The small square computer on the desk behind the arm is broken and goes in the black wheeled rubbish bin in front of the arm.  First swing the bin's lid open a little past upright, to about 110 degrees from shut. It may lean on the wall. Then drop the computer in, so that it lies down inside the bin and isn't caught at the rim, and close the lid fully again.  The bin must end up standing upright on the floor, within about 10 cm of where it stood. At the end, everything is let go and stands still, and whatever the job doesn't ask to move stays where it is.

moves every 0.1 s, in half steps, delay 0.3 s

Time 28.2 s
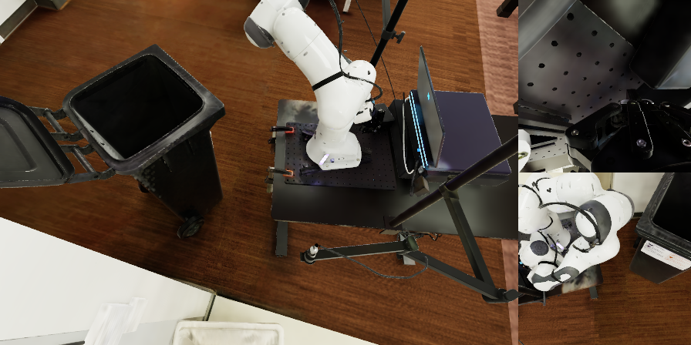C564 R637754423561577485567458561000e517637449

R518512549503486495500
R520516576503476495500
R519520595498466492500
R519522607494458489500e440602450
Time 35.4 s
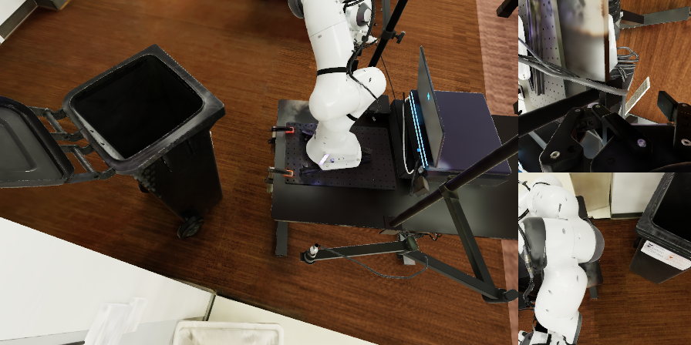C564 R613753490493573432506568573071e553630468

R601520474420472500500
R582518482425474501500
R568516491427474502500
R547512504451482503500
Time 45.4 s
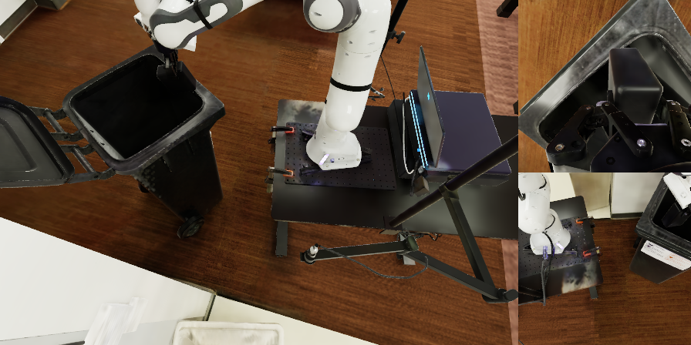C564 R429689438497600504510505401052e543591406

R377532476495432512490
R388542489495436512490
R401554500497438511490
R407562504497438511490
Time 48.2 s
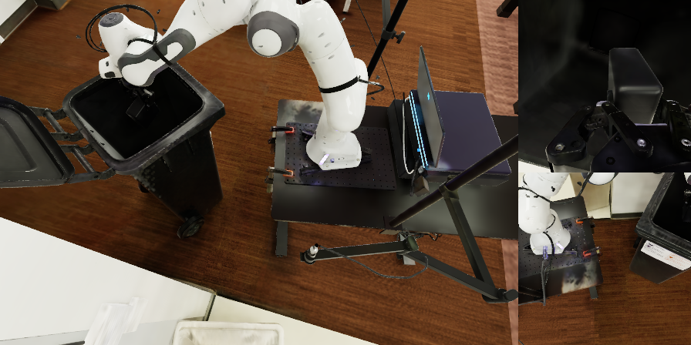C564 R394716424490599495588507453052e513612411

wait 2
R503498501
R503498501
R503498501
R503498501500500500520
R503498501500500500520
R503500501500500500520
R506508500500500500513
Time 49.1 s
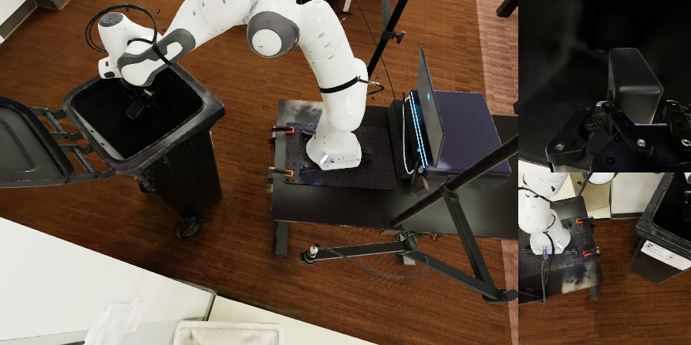C564 R394716424490599495588506453052e513612411

R508524499
R510534499
R508532499
R500522500
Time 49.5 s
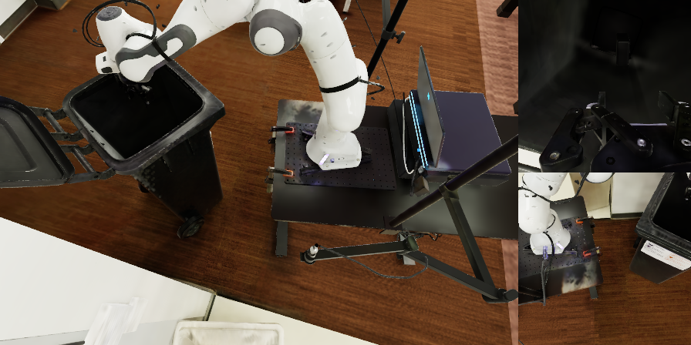C564 R393712424488599495588508453072e514611410

R494512502
R490504501
R490500501
R492498501
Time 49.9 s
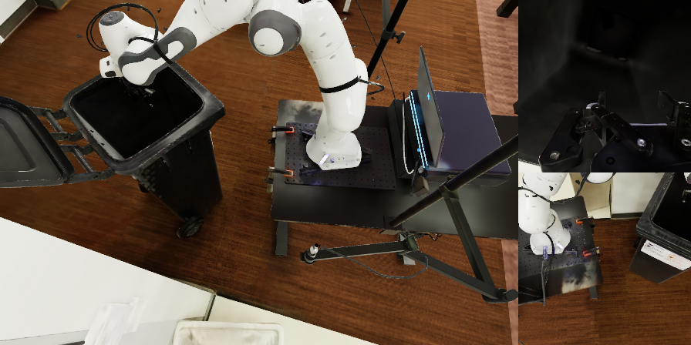C564 R395715424491599495588506453072e514611410

R496498499
hold
hold
hold
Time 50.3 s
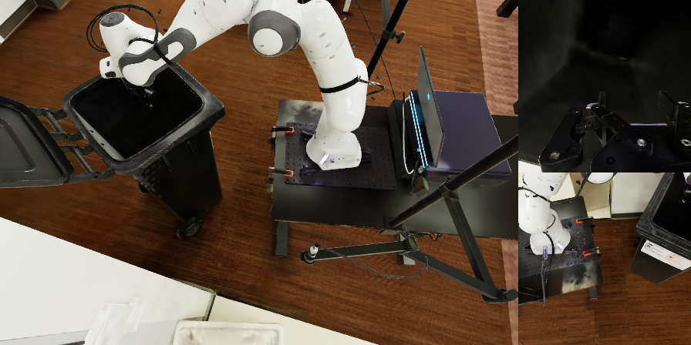C564 R395716424490599495588507453072e514612411

hold
R495492485506492500500
R492482469513482502500
R489464440528466504500
R488448422540454506500
R490430402549442510500
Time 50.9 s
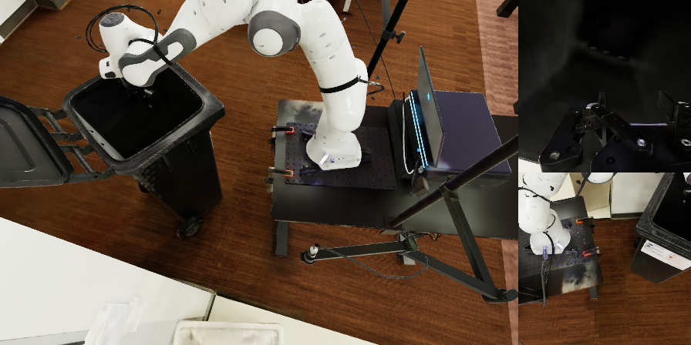C564 R394716423489599495589507454072e514611410

R496420394556434512500
R504416394559430515500
R512414398557430515500
R513416403556428518500
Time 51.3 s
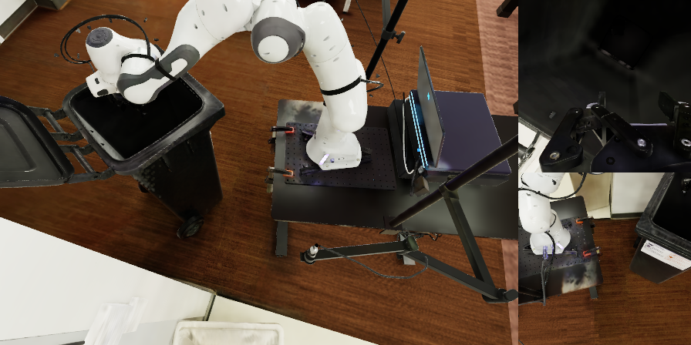C564 R390710409485598510596517479072e515610402

R515416407556428518500
R515420407556428518500
R513420403556428518500
R510422400555428520500
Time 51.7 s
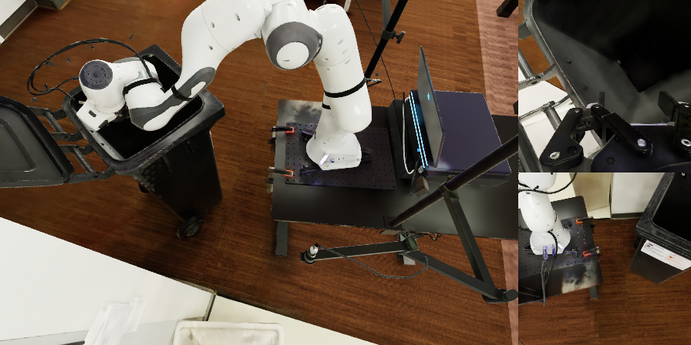C564 R387698389468590529594526522072e520604392

R506424400555428520500
R501428399555428520500
R497430398555428520500
R489432399555430522500
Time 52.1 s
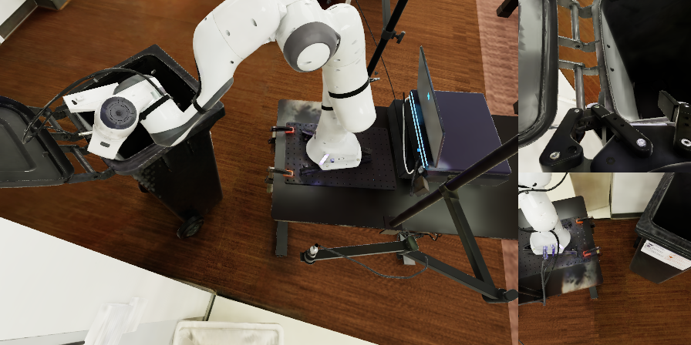C564 R386686371446576537575523562072e526600387

R483434399556430524500
R470438400558432526500
R458440400558434526500
R434442404562438529500
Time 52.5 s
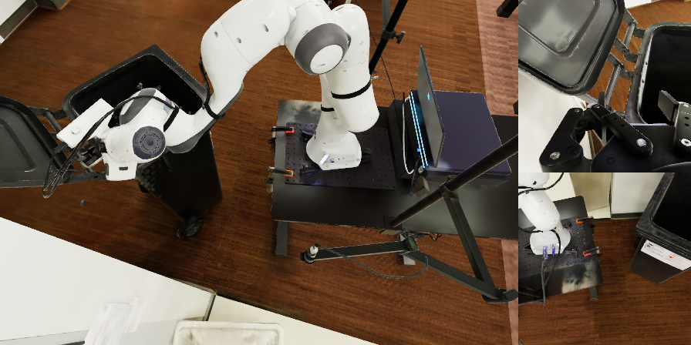C564 R384677353425559531543508590072e530599383

R413448404564440530500
R395462414563446533500
R385472421563452533500
R387480435556460531500
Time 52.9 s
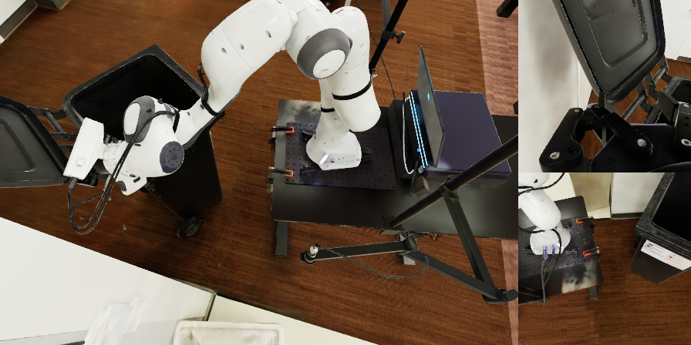C564 R379668338410540518511482598072e529600380

R392484444549468529500
R411488457539476523500
R428488464529480520500
R452488473519486513500
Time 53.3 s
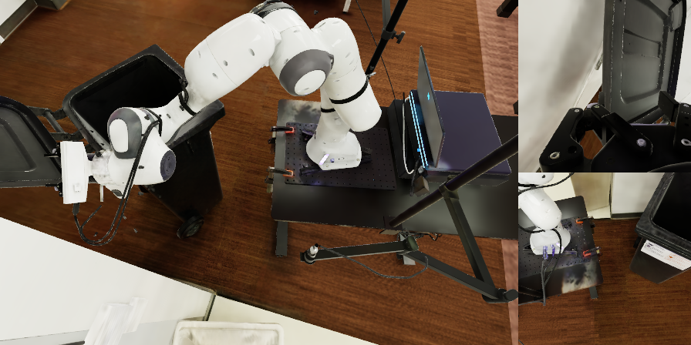C564 R366664328403522505494452588072e521608376

R469488481509490508500
R479488488504494505500
R486488490501496504500
R489490493
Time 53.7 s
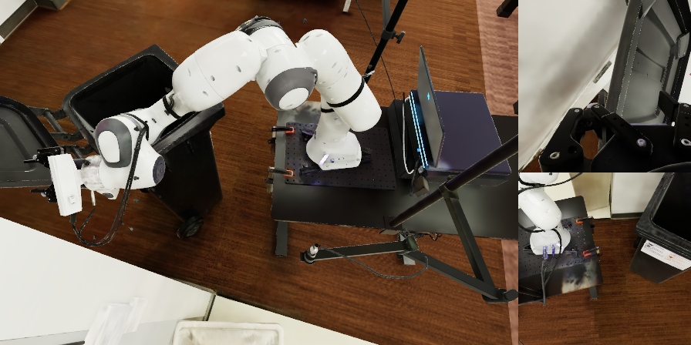C564 R358664324401514500492439579072e514615373

R490492495
R492494496
R495496497
hold
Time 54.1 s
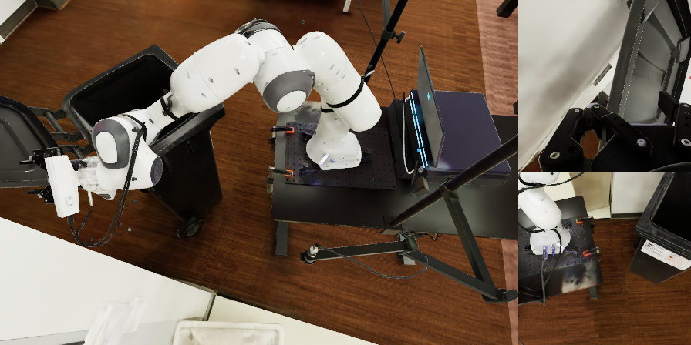C564 R356663323401513499492439578072e513617373

hold
hold
hold
hold
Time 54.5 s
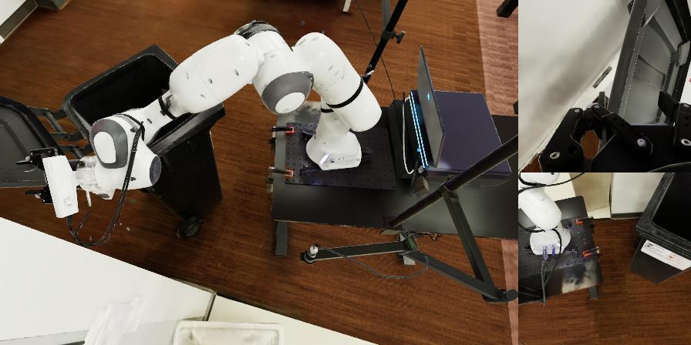C564 R356663323401512498491438578072e513617372

R484502503500500500512
R467504502501500497512
R448506502503500497510
R434510504
R424510505
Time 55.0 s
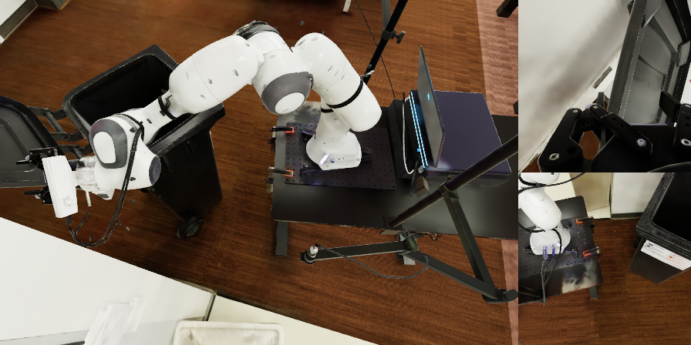C564 R355662322401512498491438578079e512619372

R420510505
R423508503
R429504501
R448502502500500500470
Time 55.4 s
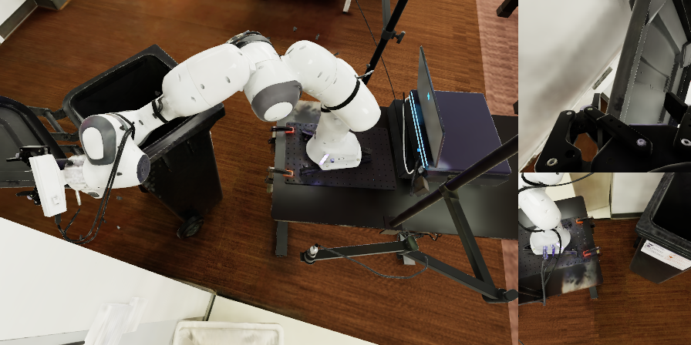C564 R347663323401513498490437577084e507626373

R465500501500500500470
R479498500500500500473
R487496500500500500483
R491492505500502500494
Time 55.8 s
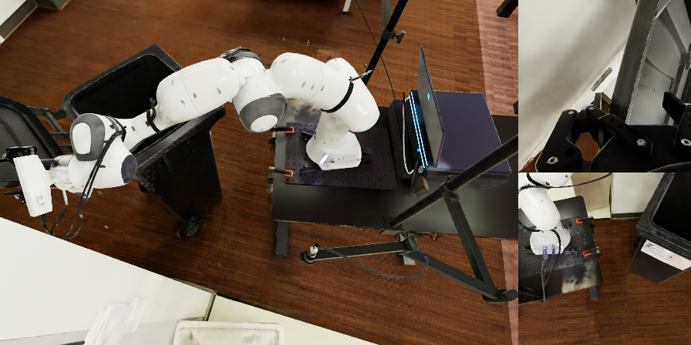C564 R339665324401513498490437577076e501638374

R491490511
R493492513
R493494513
R495494512
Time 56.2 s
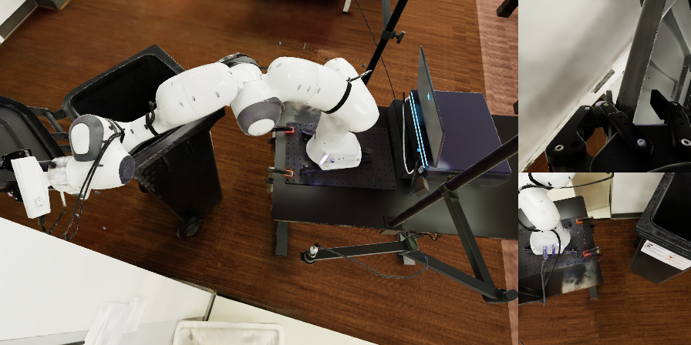C564 R338665322401513497489437577055e499642374

R495494512
R495494512
R495494512
R507484521496504508500
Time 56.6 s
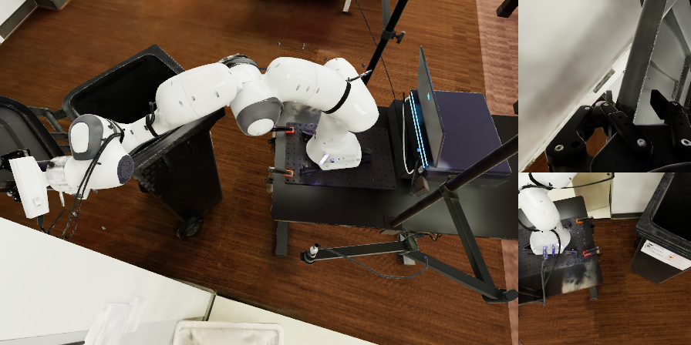C564 R338665322401514497489437577055e499643374

R516476531492504513500
R534462548484510524500
R552450563479516532500
R572440582473526540500
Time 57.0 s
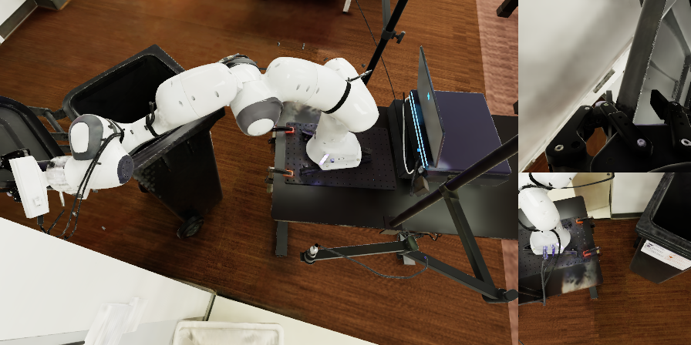C564 R338665322401513497489438578055e499642374

R590434597468532546500
R603436606467536548500
R610442608465538549500
R612454607464540545500
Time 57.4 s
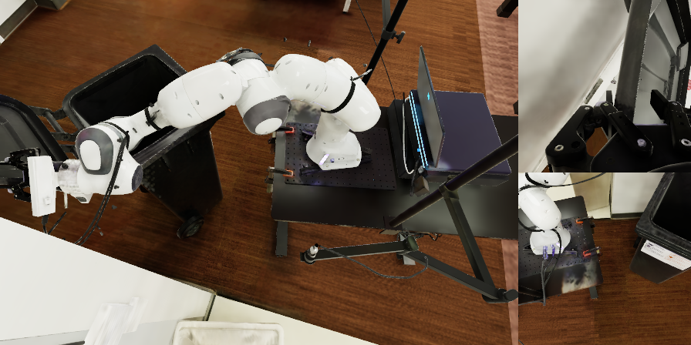C564 R341661325400496503505446584055e504634370

R610464603461542542500
R607476600458542539500
R604486595455542537500
R599494588453540536500
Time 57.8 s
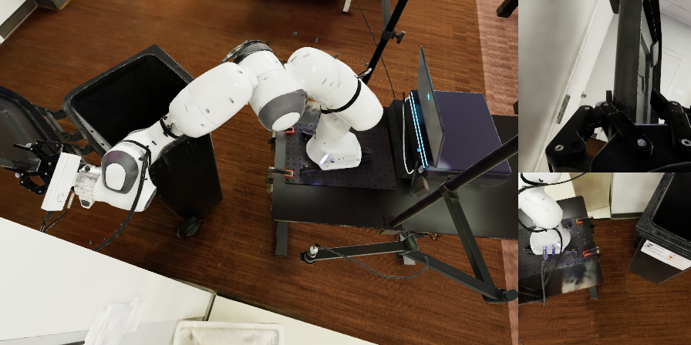C564 R352654336407474526534465587055e511625366

R594502579452538534500
R594512573448534533500
R593518567445528532500
R595528562441518533500
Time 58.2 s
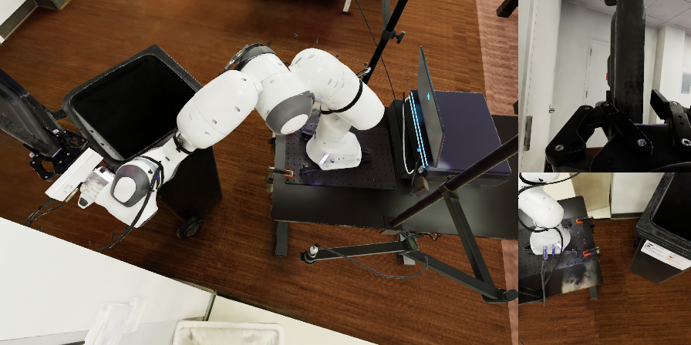C564 R364651349423467554559493580055e513624362

R599530561439510534500
R602536562436504535500
R601538560435500533500
R601544560435500533500
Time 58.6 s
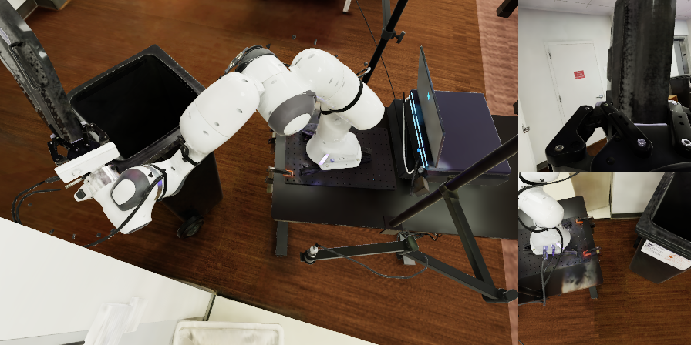C564 R376654362440474576572523565055e514623362

R600546556434500531500
R592552553432498530500
R585556549432498530500
R575560545432496530506
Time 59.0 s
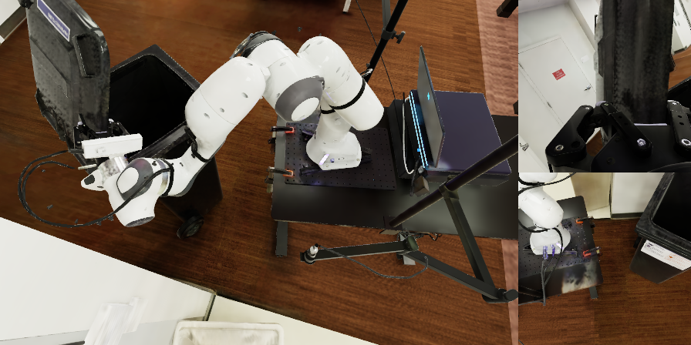C564 R388663374449492586571553546055e518616366

R573564546431498528505
R571578547431498528508
R567578540432496532500
R561580535439496532500
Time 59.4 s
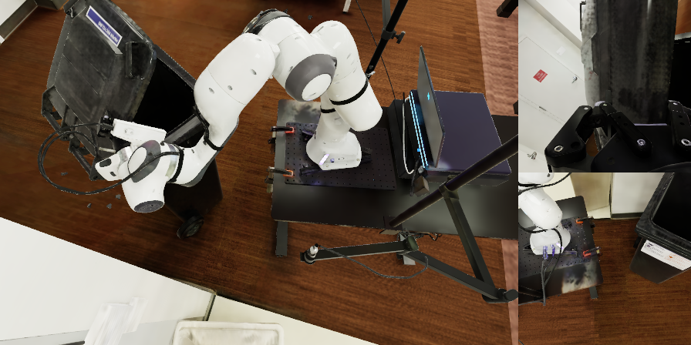C564 R398675383453516587565573522059e523607373

R556580532445496530500
R545562523457496530500
R540552521465496528500
R535538516472496524500
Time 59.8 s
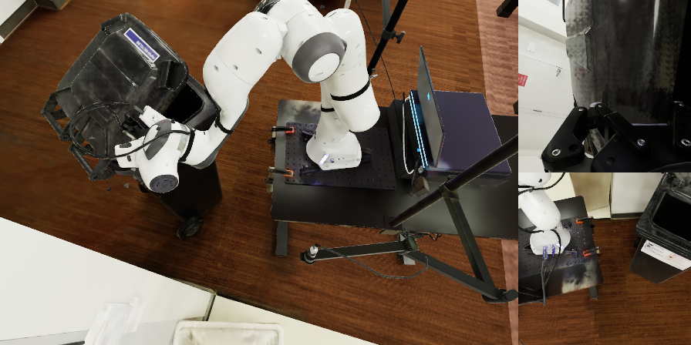C564 R405692390451537579554584494066e527601380

R532526515477496520500
R527506512485496513500
R526492511492496509500
R524482509495496506500
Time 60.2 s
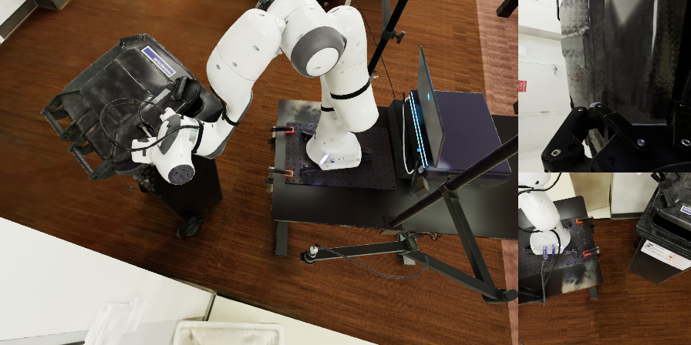C564 R408704392445543572542588479066e528600383

R524478509
R524478509
R524478509
R524476509
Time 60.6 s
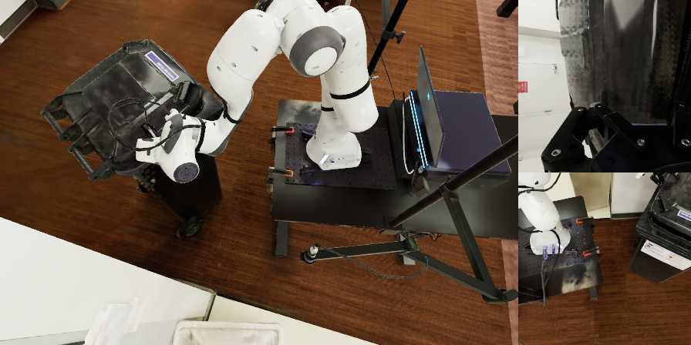C564 R408707392444544570539589476066e527600383

R524476509
R525478511
R525480511
R525480511
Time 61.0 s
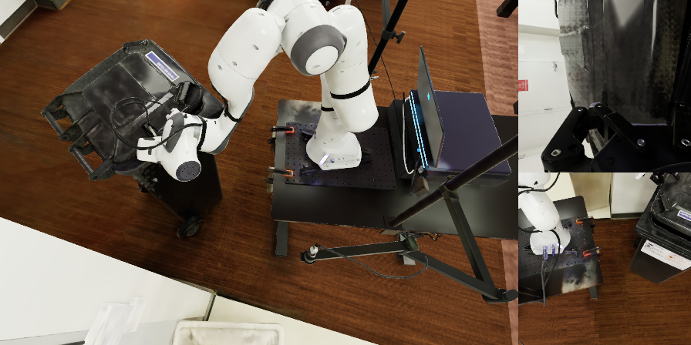C564 R408706392442544568539589475066e528600384

R525480511
R525480511
R527482506
R531484499
R533492492503502501507
R537500484503504501507
R538504475503504501510
R530500469
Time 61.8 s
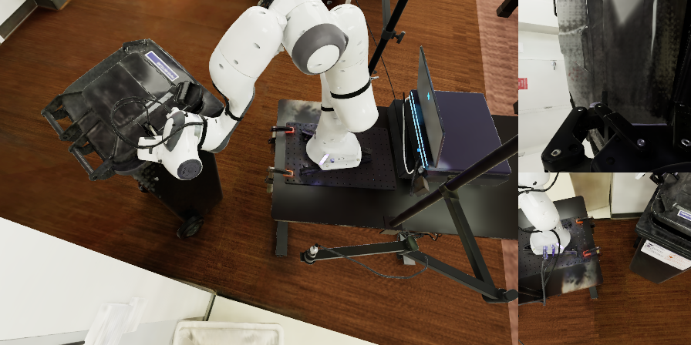C564 R408706392441545567539589475066e529599384

R525492465506502505500
R528496457504502505500
R535496451
R540496447
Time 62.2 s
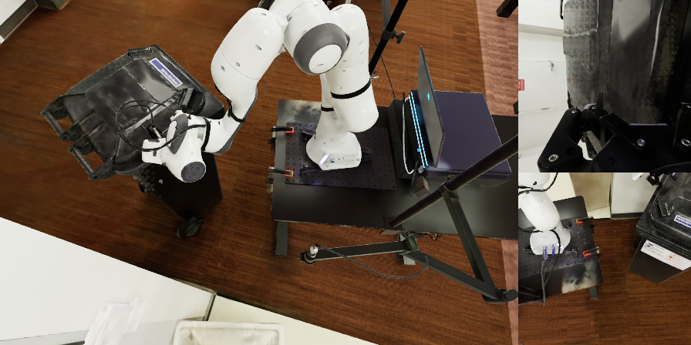C564 R411709390442546568540588474077e529599384

R545494444
R550496446
R560494452
R566492456
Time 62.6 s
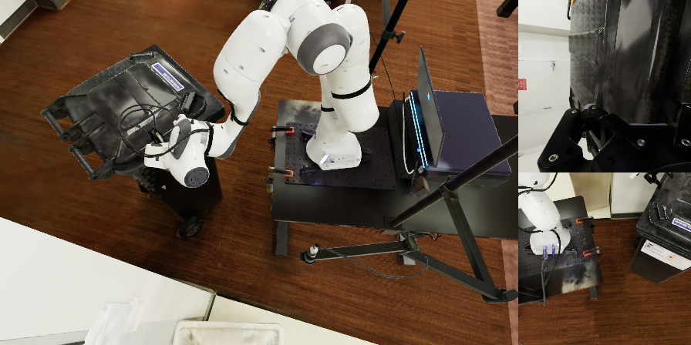C564 R414708386442545568539589475077e531598382

R571472459
R574456462
R576442468
R575436472
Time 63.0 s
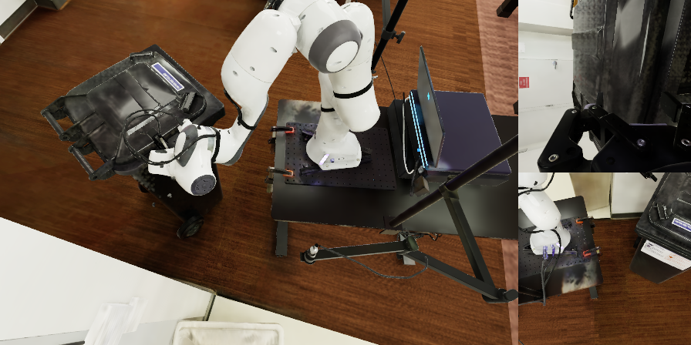C564 R419704379441545567538589475077e535596382

R565444481505502496500
R556456486505500496500
R544482492505500496500
R534500494505502494500
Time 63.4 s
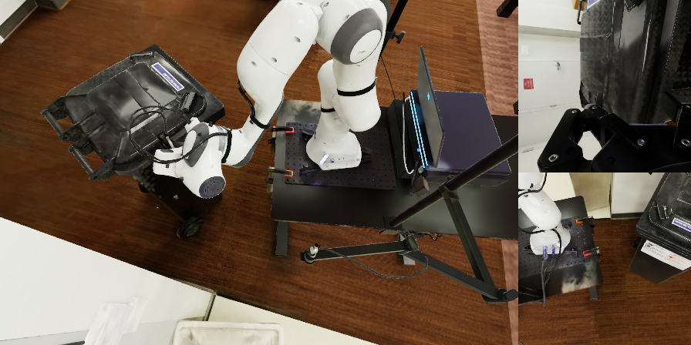C564 R426694374441544567536589473077e543592383

R526514496505502494500
R521518493505502494500
R518520492505502496500
R518518492505502496500
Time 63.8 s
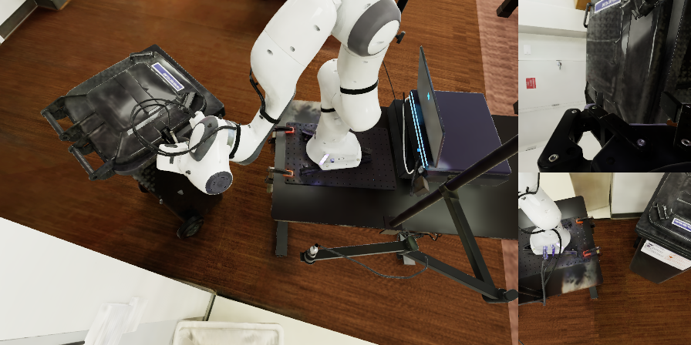C564 R430687374440544567536589474077e550589385

R514516491505502496500
R508512491
R501510496
R497506497
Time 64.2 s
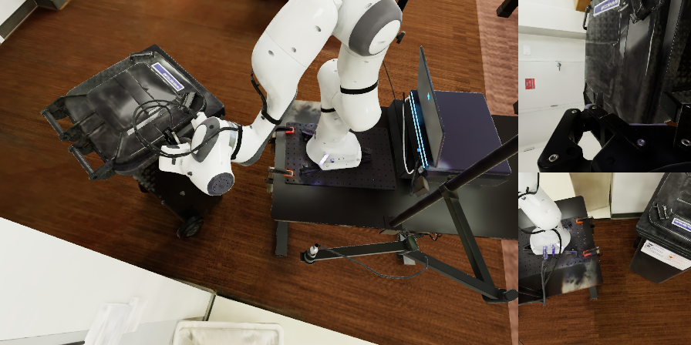C564 R432688374441544568537589475077e550589385

R494504500
R493500498
R493498498
R493496498
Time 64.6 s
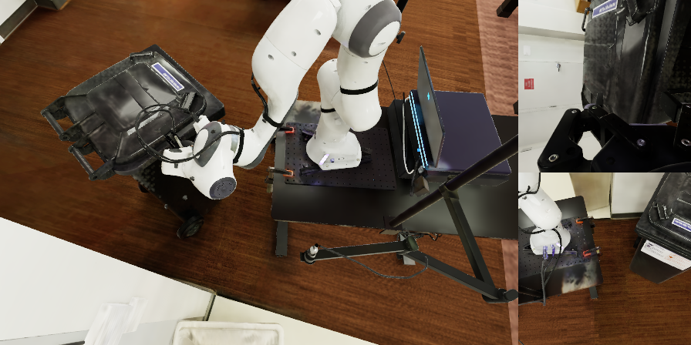C564 R433690373442544569538589476077e549589384

R496498499
hold
hold
hold
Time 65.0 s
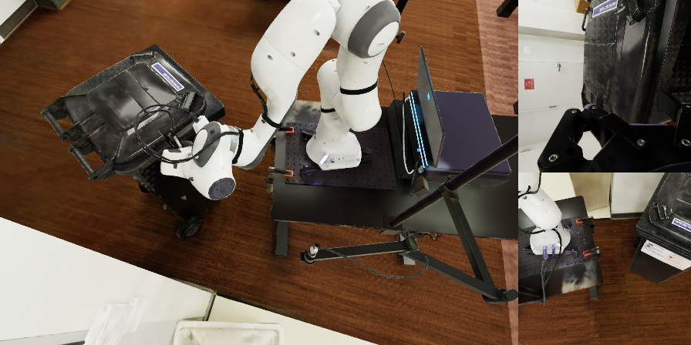C564 R433690373442544569538589476077e549589384

hold
hold
hold
hold
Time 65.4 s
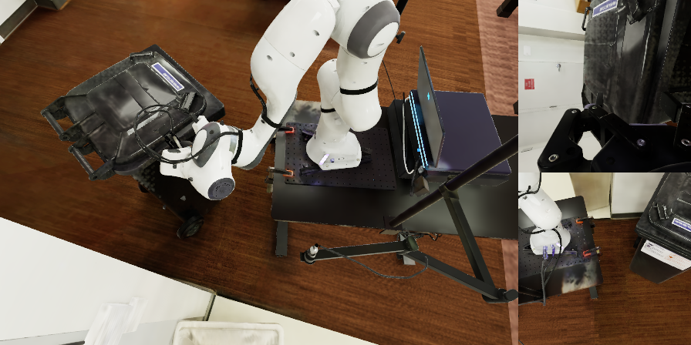C564 R433690373442544569538589476077e549590384

hold
hold
hold
hold
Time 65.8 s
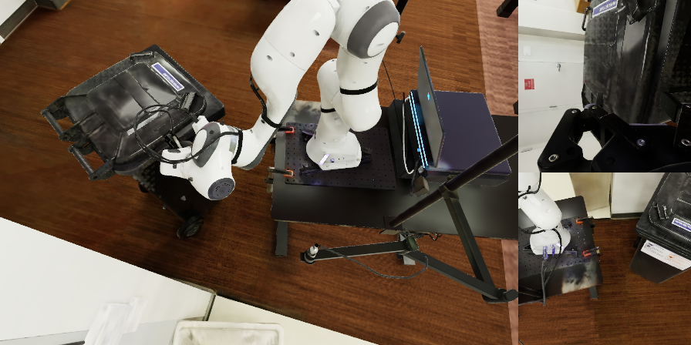C564 R433690373442544569538589476077e549590384

hold
hold
hold
hold
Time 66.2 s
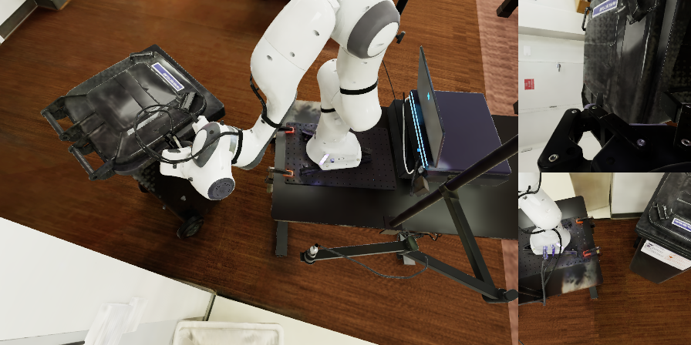C564 R433690373442544569538589476077e549590384

done
